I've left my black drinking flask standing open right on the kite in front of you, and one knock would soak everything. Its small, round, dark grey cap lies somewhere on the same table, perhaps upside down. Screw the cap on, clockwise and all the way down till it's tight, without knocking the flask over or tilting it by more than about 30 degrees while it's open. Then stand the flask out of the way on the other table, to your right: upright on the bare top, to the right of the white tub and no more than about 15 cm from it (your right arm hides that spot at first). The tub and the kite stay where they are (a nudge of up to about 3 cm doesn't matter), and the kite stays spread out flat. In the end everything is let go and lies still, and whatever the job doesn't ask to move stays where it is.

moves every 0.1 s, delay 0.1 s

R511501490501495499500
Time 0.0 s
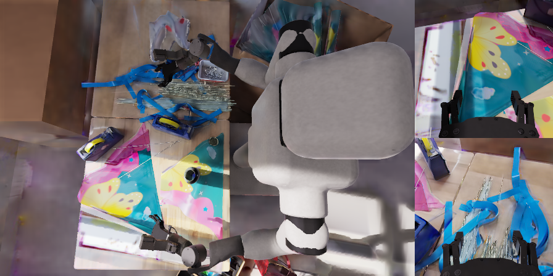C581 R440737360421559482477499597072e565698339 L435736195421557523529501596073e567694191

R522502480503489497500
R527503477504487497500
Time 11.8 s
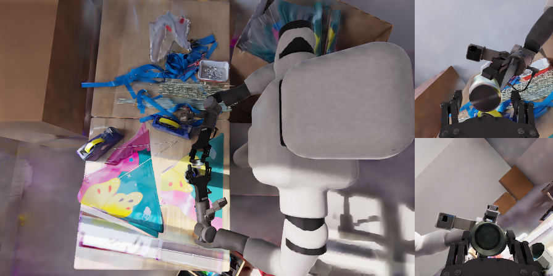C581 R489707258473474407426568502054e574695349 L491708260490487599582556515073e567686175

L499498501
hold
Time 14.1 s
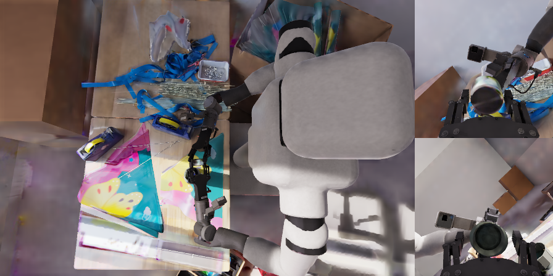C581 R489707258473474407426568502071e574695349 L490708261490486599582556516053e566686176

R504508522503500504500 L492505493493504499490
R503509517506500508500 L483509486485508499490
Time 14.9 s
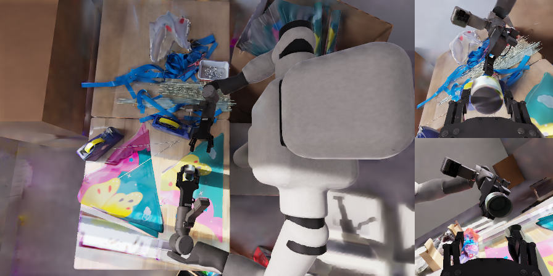C581 R491716269481487403412546511071e571692360 L482713254509526596581554477053e547676163

R496524503509498511500 L495499497482509505490e473477486
R494526502509498512500e483500506 L496500497482509505490
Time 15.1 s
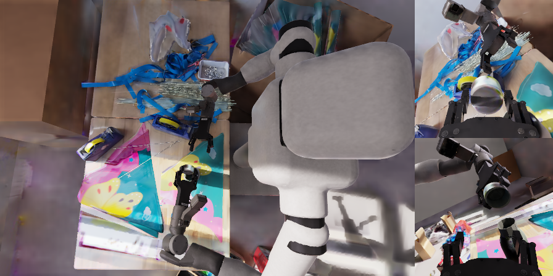C581 R491721269482492402408537513071e569692360 L481713254514538591578552466053e542673161

R493527500509499511500e483500505 L498499499483508506490
R494528499509499510500 L498498499483508506490e478483495
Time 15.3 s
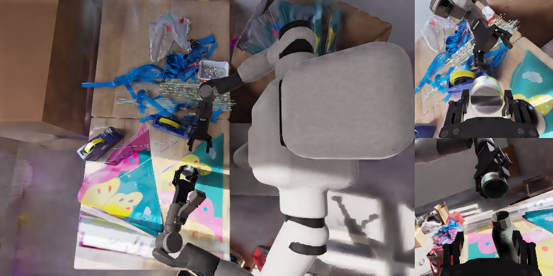C581 R490726269484497401405528514071e566692361 L480714253518550584574550454053e538670160

R494527498508499509500 L499498500483508506490e476481495
R492526497507499508500 L499500498483508507490
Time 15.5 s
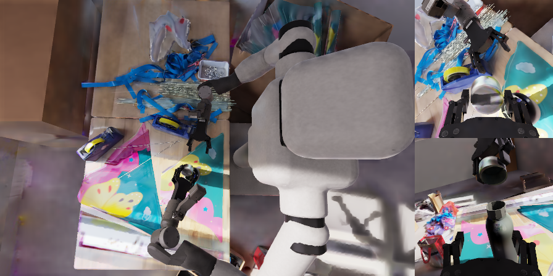C581 R489732269485502401403520515071e563692360 L480714253520561576569546445053e533667160

R492526495507499508500 L500499499484509508490
R492526494507500508500 L499499500484509508490
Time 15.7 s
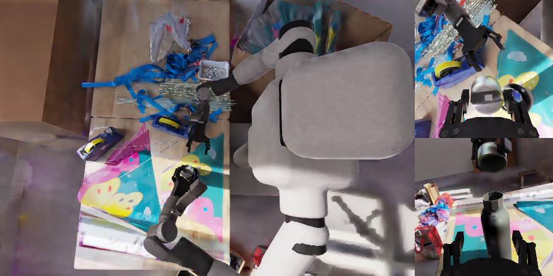C581 R488738269486507401402513515071e561693359 L480714252521572566564541435053e529665160

R492525494506500508500 L499499501485508508490e476482502
R492523494505499507500 L499500500486507507490e476476499
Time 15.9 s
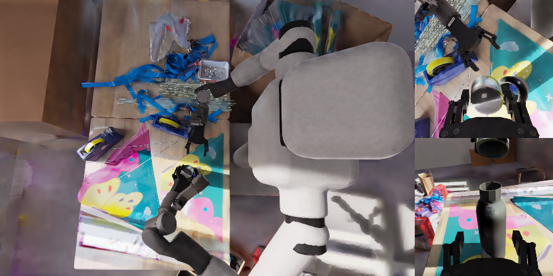C581 R486743267485511402401506515071e558694357 L480715252521580556557537427053e525663161

R494515496503499504500 L499500497490505505490
R496505498 L498501496490505506490
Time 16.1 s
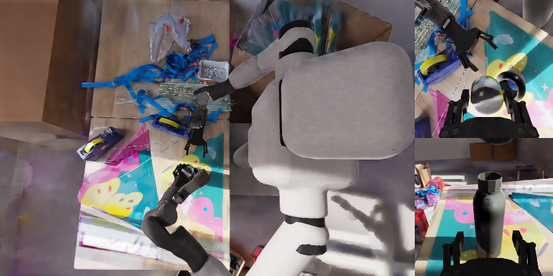C581 R485748266486513402401501514071e556695355 L480715252520586548552532421053e521659161

R498501500 L498503496486507507490
L498503496485508508490e472469506
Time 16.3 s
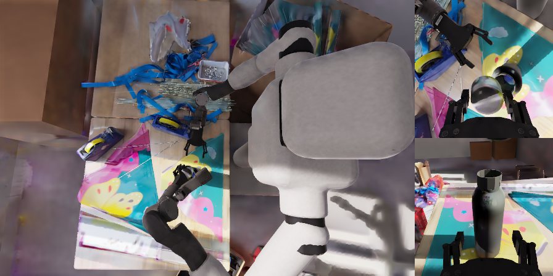C581 R485748266486514402401500514071e555695355 L480716251518590540548527417053e517656161

L495503494485508509490
L495504492485508509490
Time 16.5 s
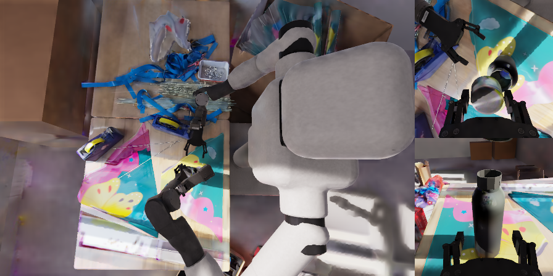C581 R485748266486514402401500514071e555695355 L479717249514595529542521412053e512650163

L496504494486508508490e476472512
L497503495490506505490e482476510
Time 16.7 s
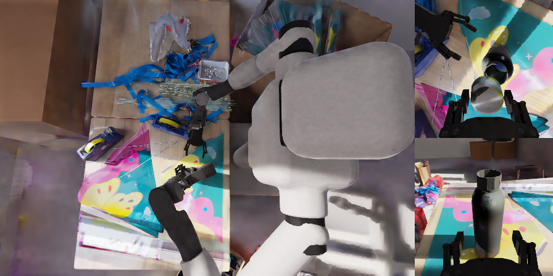C581 R485748266486514402401500514071e555695355 L479718248510598518537513408053e508645165

L495502495493504505490
L495503495493504505490
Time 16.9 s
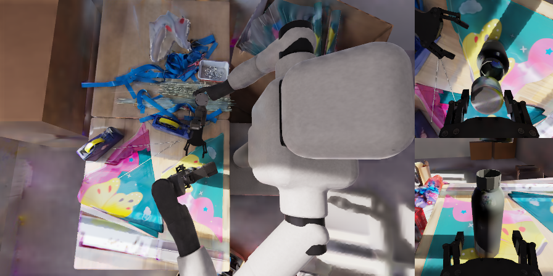C581 R485748266486514402401500514071e555695355 L478718247506599511533509406053e504641167

L498504496493504504490
L497504496493504504490e488484510
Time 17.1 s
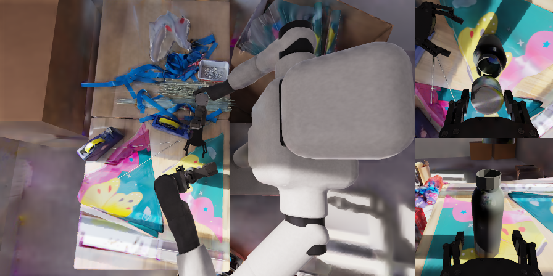C581 R485748266486514402401500514071e555695355 L477719246503600506530505405053e502639168

L497502496494503503490e489482509
L497500498497502502490
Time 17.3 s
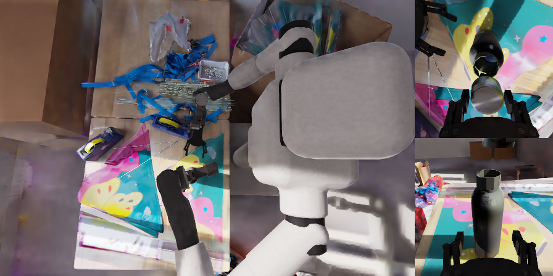C581 R485748266486514402401500514071e555695355 L477720245501600501528501404053e500637170

hold
hold
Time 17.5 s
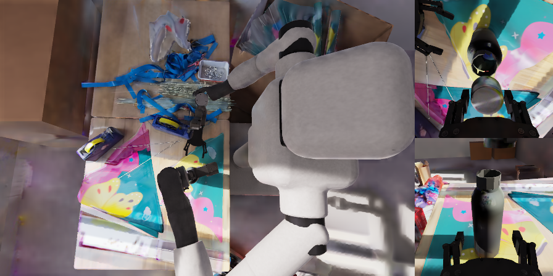C581 R485748266486514402401500514071e555695355 L476720245500600500527500404052e499635170

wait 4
R499503487500504500500 L500500502500507500490
R498505473500508500500 L500501504500515500490
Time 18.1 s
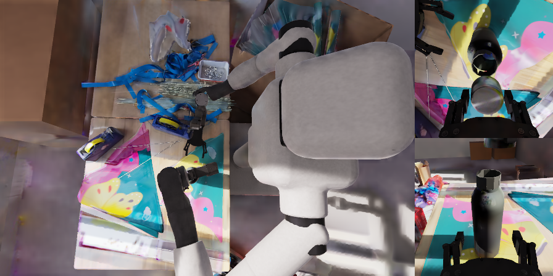C581 R484749265484514402401500516071e556695354 L476720245500600500524500403052e499635171

R501505467500506499500 L498501504500517500490
R500504471500504499500 L498501503500515500490e492481508
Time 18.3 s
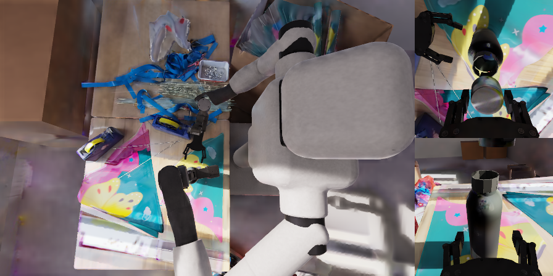C581 R483750259479514403402499521071e557696351 L476720246500600500512500401052e498634172

R499503481 L498501502500509500490e493477508
R500504485 L497500499499509501490
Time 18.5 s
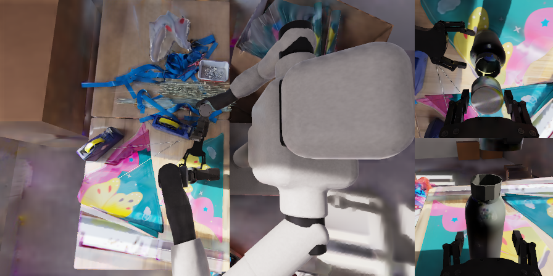C581 R483750254476514404403499524071e557697348 L477721247501600501502501400052e497631173

R498504486500501500500 L498500501499510501490
R497502486 L499501502499509500490e495485508
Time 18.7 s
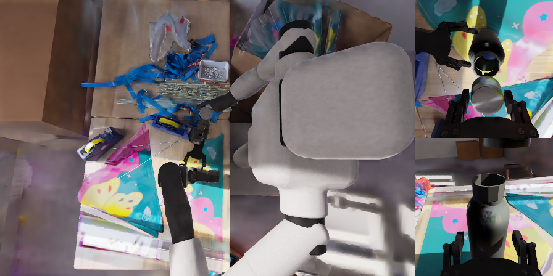C581 R482751251476514404403500525071e557698346 L476721247500600500495500400052e496628174

R499502492 L499501501500506500490e495481508
R498501494 L497500498499505501490
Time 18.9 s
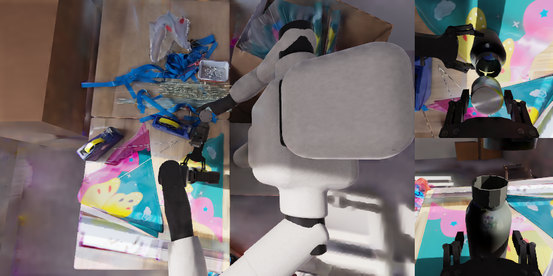C581 R482751248475514404403500525071e556698344 L476721248500600501489501401052e495626176

R498502494 L498500499499506500490
R498501493 L499500501500506500490
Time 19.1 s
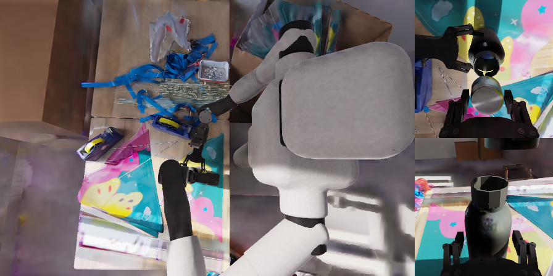C581 R481752247475514404403500525071e555698343 L476721248500600500484500401052e494623177

R499501493 L498500501500505500490e497485507
R499501493 L499500501500505500490e496482509
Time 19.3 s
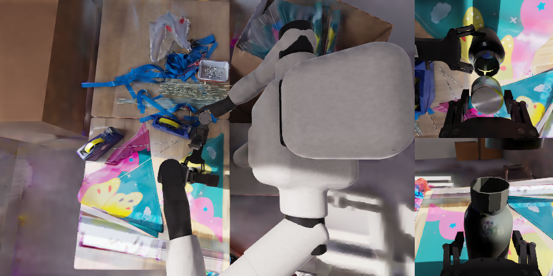C581 R481752246475514404403500525071e555698342 L476721248500600500480500402052e494622177

R499502493 L497499499499505501490
R499501496 L498500499
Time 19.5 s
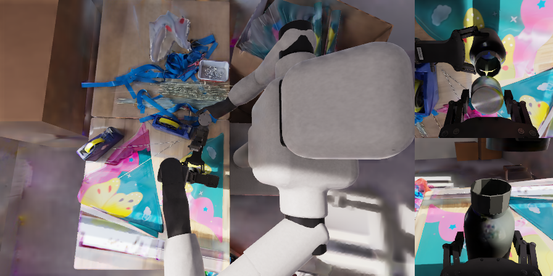C581 R481752244475514404403500525071e554699341 L476721249500600500476500403052e493619179

hold
hold
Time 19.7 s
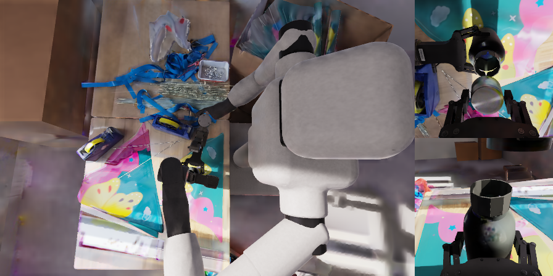C581 R481752244475514404403500525071e554699340 L476721248500600500475500403052e493619179

hold
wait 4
R499500501500501500460 L508507498500501500490
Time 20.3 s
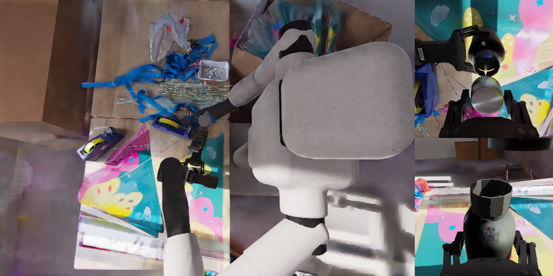C581 R481752244475514404403500525071e554699340 L476721248500600500475500403052e493619179

R499500501500501500460 L515513496500503500490
R500500500500500500460 L515510497
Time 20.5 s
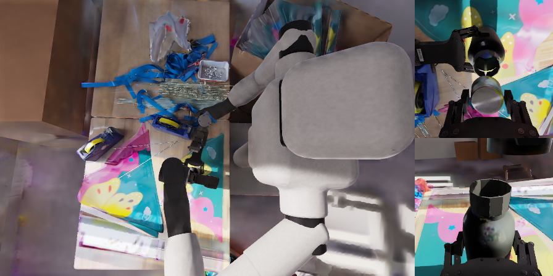C581 R481752244475514404403500525067e554699340 L477722248499600500473499404052e493619179

R500500500500500500460 L510511498500502499490
R500500501500500500460 L508514498500503500490
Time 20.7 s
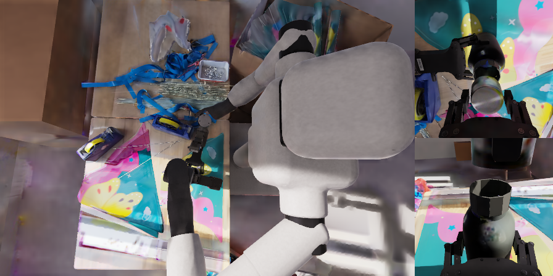C581 R481752244475514404403500525067e554699340 L479724248499600500471499404052e493620179

R500500501 L510515497500503499490e498501503
L507508499e499498503
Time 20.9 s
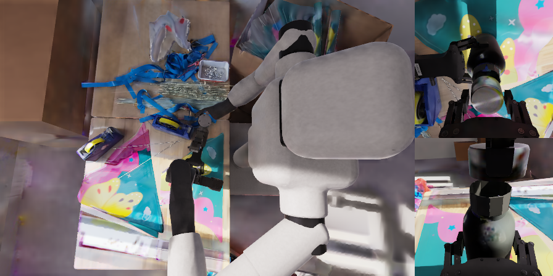C581 R481752244475514404403500525067e554699340 L480727247499600500469500405052e493621179

R500500500 L502505499500503500490
R499500500 L500506500500504500490
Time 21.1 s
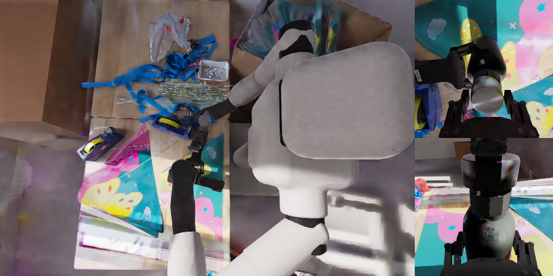C581 R481752244475514404403500525067e554699340 L481729247499600500468500405052e493621179

R499500500 L502508499500504499490
L502508500500504499490
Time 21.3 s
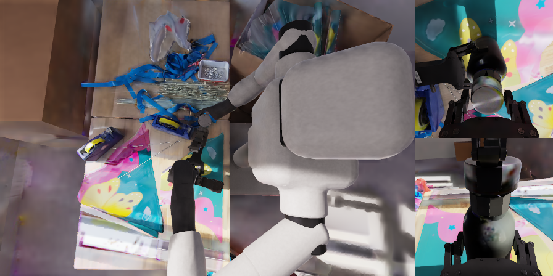C581 R481752244475514404403500525067e554699340 L481730247499600500465500406052e493621180

L501506500
L501506500500503500490
